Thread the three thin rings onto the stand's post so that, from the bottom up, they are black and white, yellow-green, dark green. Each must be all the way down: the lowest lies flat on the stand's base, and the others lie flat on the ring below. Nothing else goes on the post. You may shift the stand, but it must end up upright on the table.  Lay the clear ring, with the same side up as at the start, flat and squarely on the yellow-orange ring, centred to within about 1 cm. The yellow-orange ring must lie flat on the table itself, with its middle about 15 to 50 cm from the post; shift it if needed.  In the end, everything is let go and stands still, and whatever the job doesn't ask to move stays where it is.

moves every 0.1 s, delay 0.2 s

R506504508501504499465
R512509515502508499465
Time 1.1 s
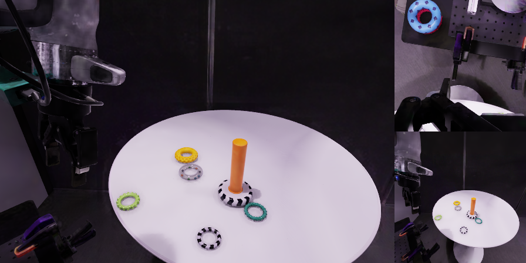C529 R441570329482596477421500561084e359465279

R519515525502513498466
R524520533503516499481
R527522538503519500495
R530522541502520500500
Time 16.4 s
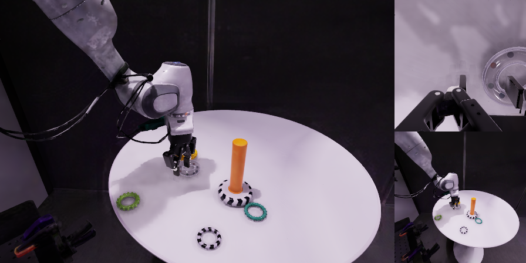C529 R487627405500600498558502582048e420484348

R503509510503502501500
R503507510503502501500
R504506510504501501500
R504506510504501501500
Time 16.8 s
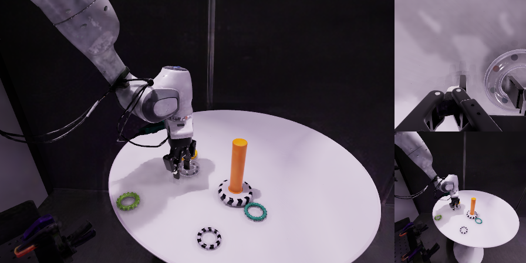C529 R486629405500600497558502582048e421485349

R504506510503501501500
R503506509503501501500
R503505507502501501460
R503504504502500501460
R502502501501499500462
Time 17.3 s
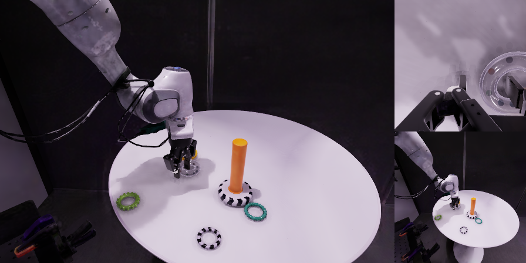C529 R487630407500600500559500581047e422486349

R501499500500499500477
R499499499500499500484
R498498500500500500484
R498498499500500500484
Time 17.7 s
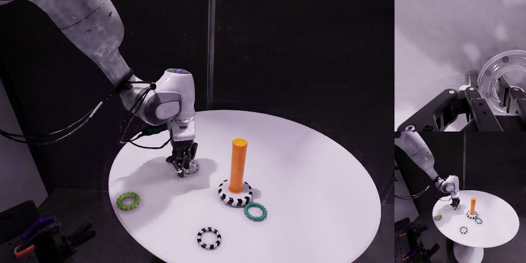C529 R488631408500600500559500581024e423487350

R499498499
R499499499
R499499499
R499499499
R499489496
R499479493
R498461501
R496445507
R492451519
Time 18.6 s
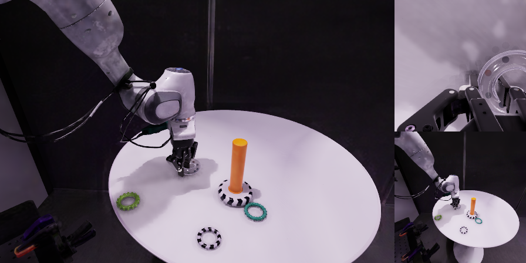C529 R488629408500600501559499581024e422486349

R490463530
R490480535
R492494530497501500490
R496503526497501499490
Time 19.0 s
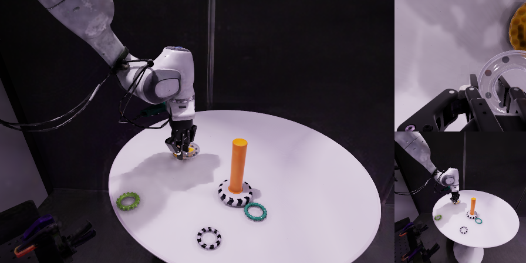C529 R486615416499600503558498582024e418482347

R500507522496502499490
R502509519496502499490
R502508517496502499490
R503506514497502499490
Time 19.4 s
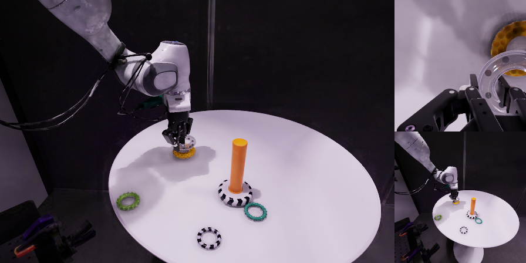C529 R484615424499600503557498582024e417484350

R502504512497502499490
R502505509497502499490
R502506508497502499490
R502508507497502499490
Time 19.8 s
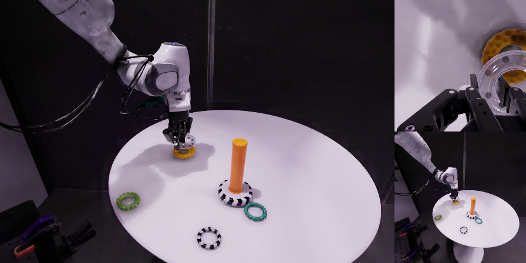C529 R484616428499600503557498582024e418486352

R502508505496502499490
R502506504496502499490
R502504502497502499490
R502502501497502499490
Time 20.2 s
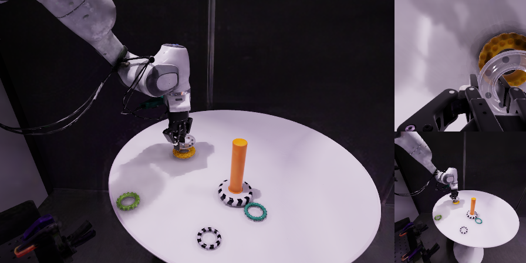C529 R484618429499600503557498582024e418487353

R502501500497502499490
R502501500497502499490
R503501500497501499490
R503502499497500499490
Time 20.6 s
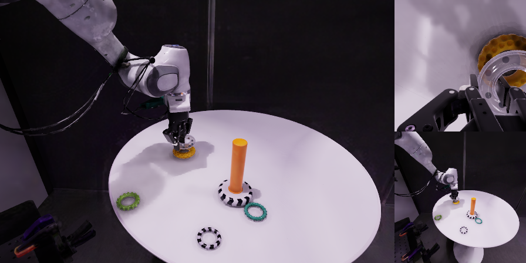C529 R483618430499600503558499581024e419488354

R503502498
R503501498
R502500498
R501499499
